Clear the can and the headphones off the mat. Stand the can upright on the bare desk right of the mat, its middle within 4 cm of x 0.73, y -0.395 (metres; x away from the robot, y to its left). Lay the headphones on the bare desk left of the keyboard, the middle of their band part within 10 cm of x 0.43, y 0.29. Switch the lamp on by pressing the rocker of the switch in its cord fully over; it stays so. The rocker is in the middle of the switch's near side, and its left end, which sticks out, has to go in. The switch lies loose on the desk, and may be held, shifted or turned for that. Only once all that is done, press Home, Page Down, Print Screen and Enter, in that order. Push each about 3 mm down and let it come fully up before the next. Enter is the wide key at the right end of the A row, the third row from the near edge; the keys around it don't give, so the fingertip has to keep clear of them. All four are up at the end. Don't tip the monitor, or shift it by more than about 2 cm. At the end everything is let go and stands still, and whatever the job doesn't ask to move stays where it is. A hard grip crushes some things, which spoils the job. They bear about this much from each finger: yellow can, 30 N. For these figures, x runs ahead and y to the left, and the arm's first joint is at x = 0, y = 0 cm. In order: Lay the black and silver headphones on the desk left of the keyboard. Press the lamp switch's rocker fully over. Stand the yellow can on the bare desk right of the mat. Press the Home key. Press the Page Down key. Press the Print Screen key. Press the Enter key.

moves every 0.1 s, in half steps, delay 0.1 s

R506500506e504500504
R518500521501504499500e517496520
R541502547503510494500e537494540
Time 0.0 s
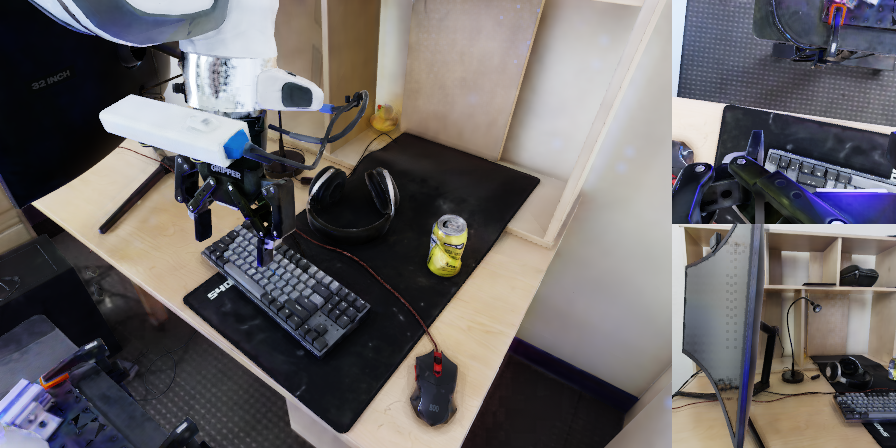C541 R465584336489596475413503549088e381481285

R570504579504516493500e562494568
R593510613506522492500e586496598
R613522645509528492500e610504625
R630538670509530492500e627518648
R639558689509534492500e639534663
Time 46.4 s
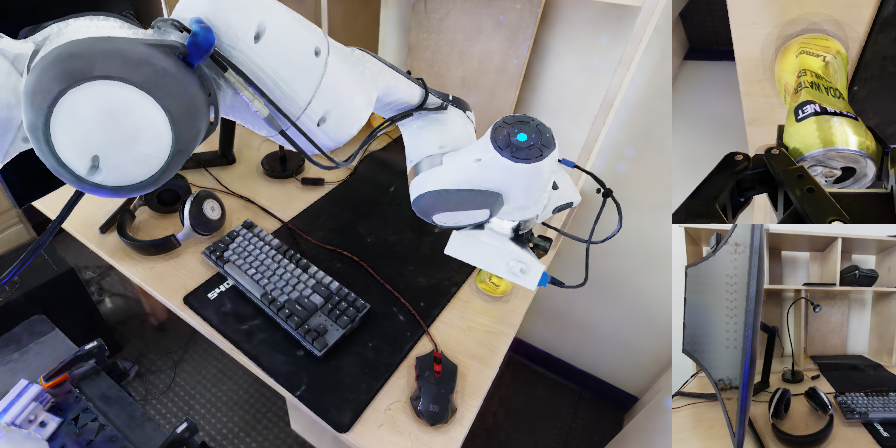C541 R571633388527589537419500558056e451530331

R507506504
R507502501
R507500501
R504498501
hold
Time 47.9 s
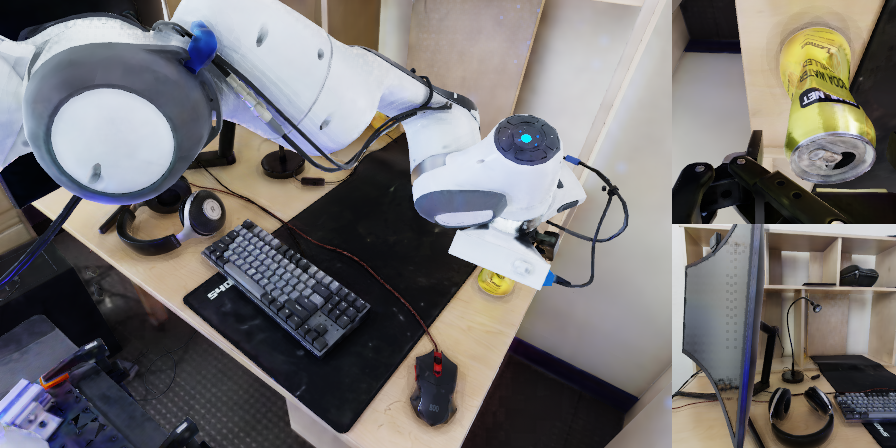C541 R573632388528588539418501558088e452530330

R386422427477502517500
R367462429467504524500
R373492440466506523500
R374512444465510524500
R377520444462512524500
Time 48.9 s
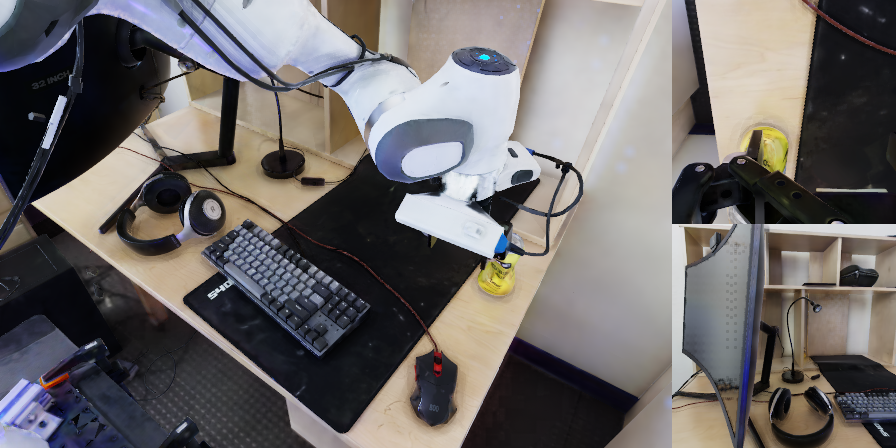C541 R544624374510599509419503559088e435510333

R388506439460512520500
R394506442463512517500
R393506440462514518500
R393506437462514518500
R400502439463512517500
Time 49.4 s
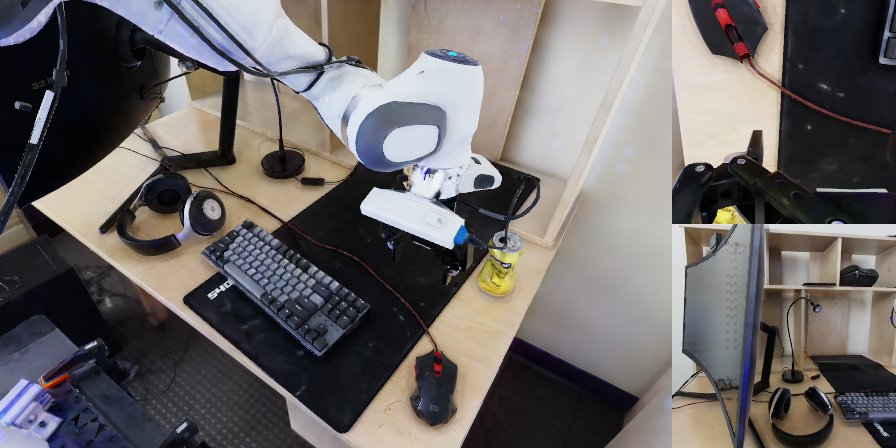C541 R528628368498599489421505561088e430508337

R400504439463512517500
R400506439460512517500
R408506442462512515500
R425516447466510511500
R444524452472510506500
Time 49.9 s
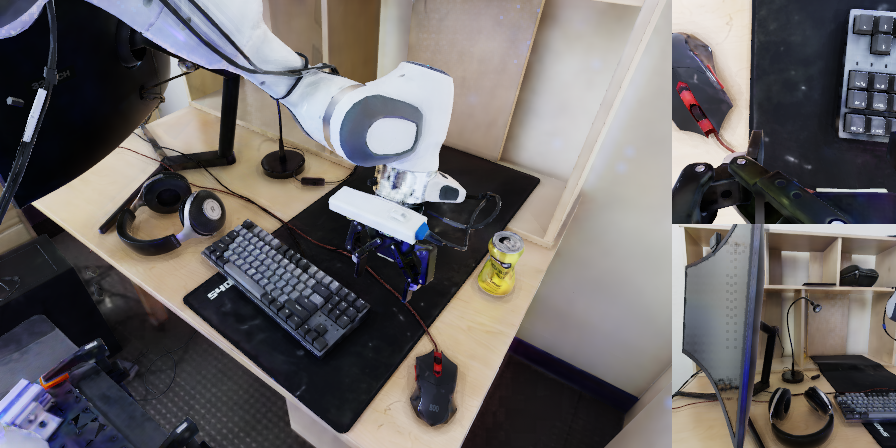C541 R512632363485595471422506562088e427508341

R458528455475508503500
R469520457479508501500
R480516463482506499500
R487512467486506497500
R490510470486506497500
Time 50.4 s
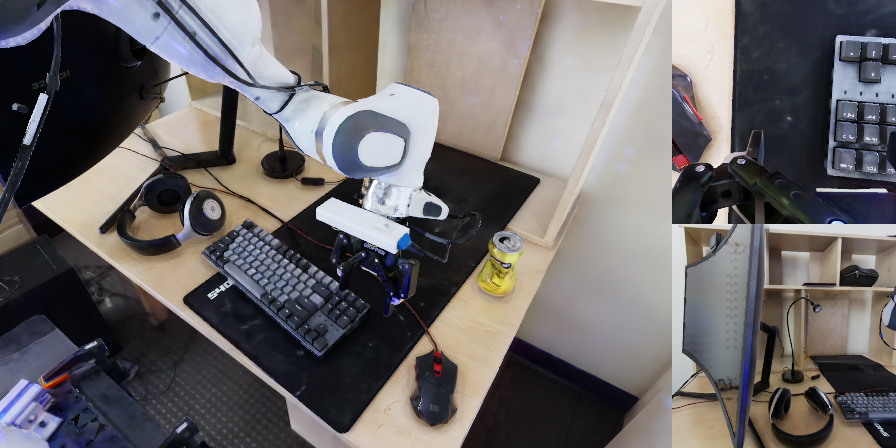C541 R506638360481592465423508563088e427510343

R492510472487506496500
R492512475490504496500
R494512477490504496500
R494514480492504494500
R496510482492504494500
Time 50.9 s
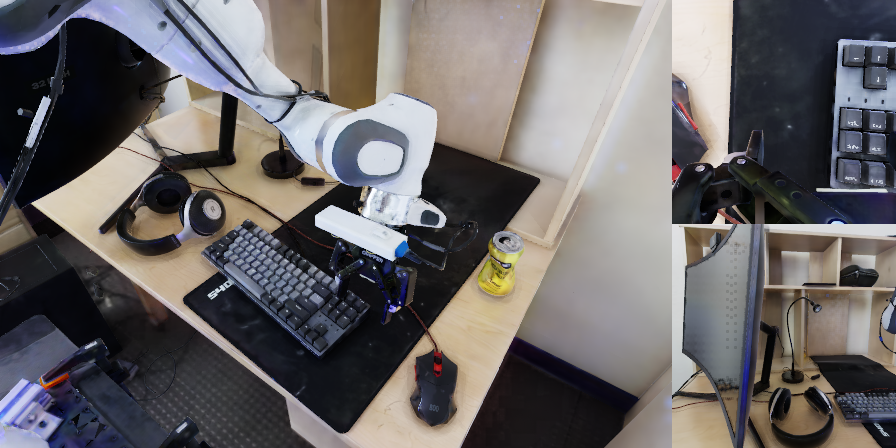C541 R505641359480591463423508563088e427512344

R496506482492504494500
R494500483492504494500
R496498484494506494500
R497496486494506494500
R496496484494506494500
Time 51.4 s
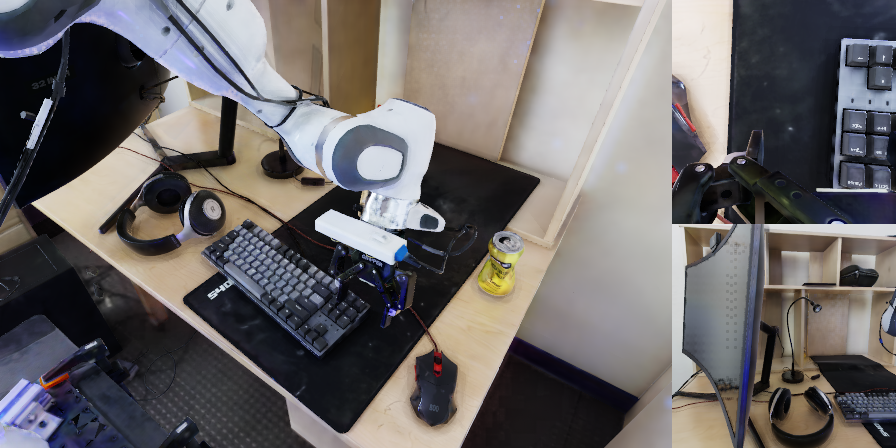C541 R505643358480590462423509563088e428513345

R496496484493504496500
R496494487494502497500
R496494490
R497494494
R497494497
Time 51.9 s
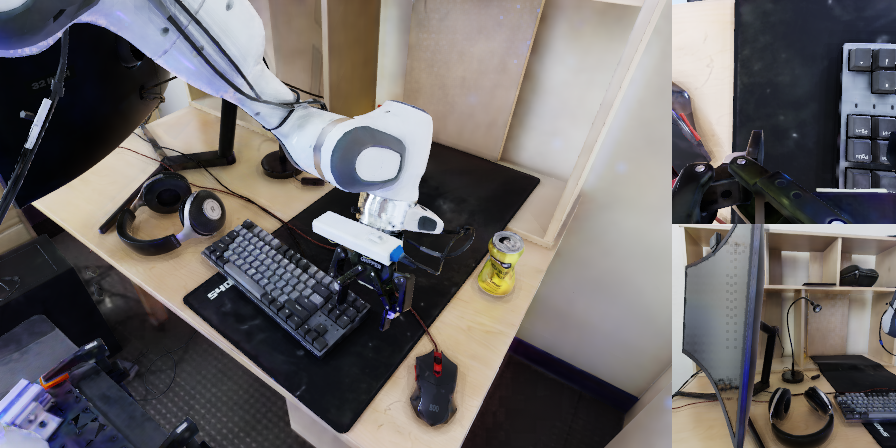C541 R505643357480590460424512564088e427513345

R499494499
R497494500
R499494501
hold
hold
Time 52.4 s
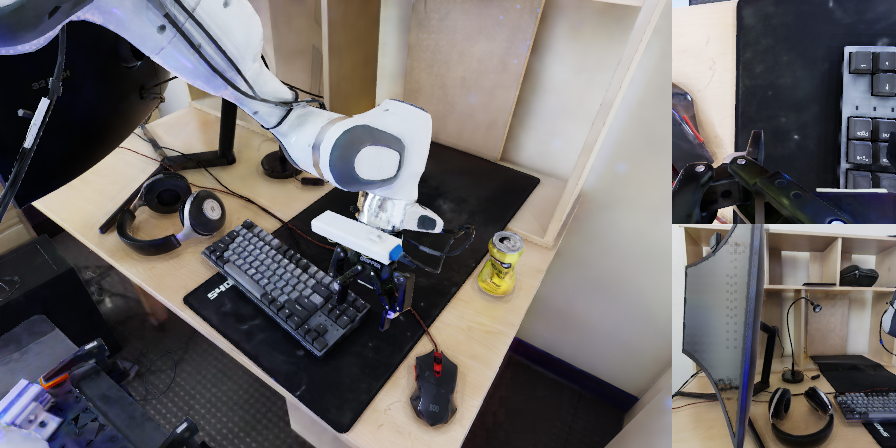C541 R504642356481590460425512564088e427512345

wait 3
R500508500
R499514501
R499518501
R500524503
R503528506
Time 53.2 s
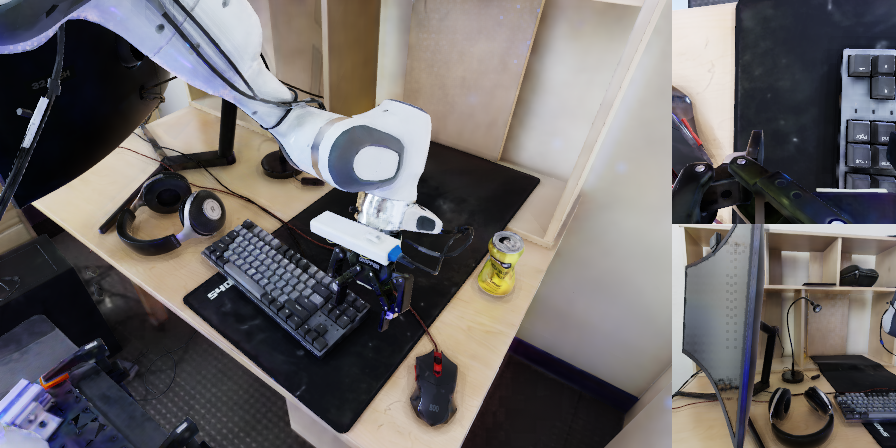C541 R504642356480590460425512565088e427512345

R504532507
R506528506
R506524506
R507520504
R507518507
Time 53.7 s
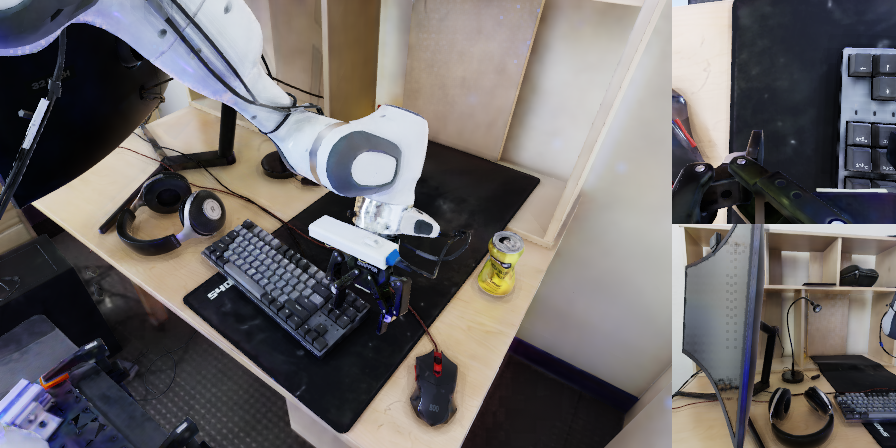C541 R503644356481590460424512564088e427512345

R507516507
R507516507
R506512506
R506508506
R506504506
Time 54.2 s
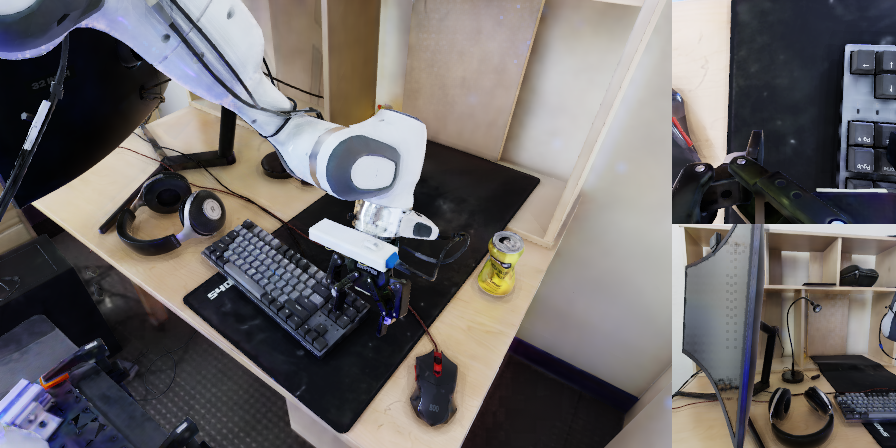C541 R503646356481589460424513564088e427513346

R506502506
R503502503
hold
hold
hold
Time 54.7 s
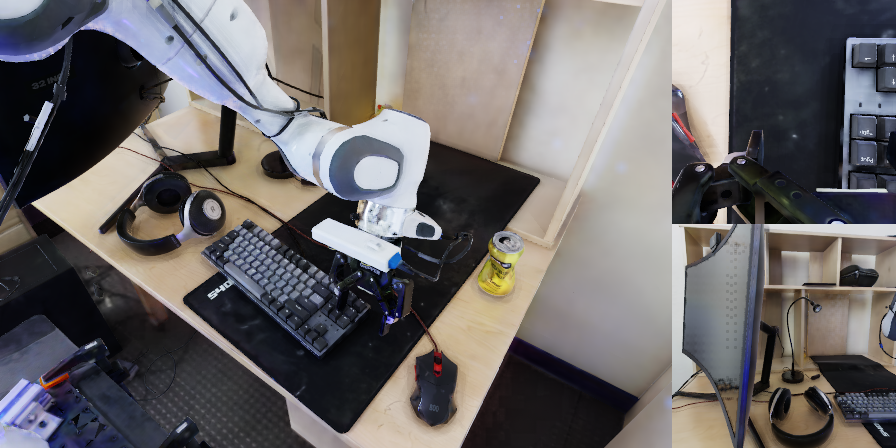C541 R504646356481590461425512564088e428514346

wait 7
R499474501
R499446501
R497446500
R499450499
R496458496
R494464491
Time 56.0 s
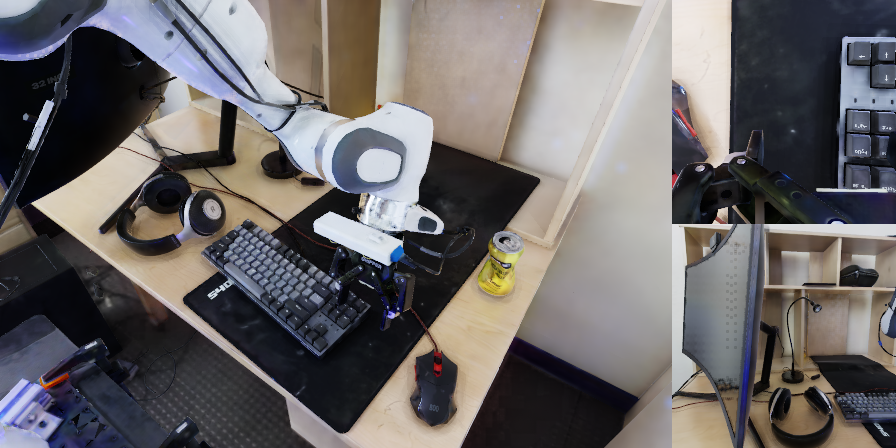C541 R505644358480590461425512565088e428513346

R493466490
R493466490
R494466466
R493472448
R492482441
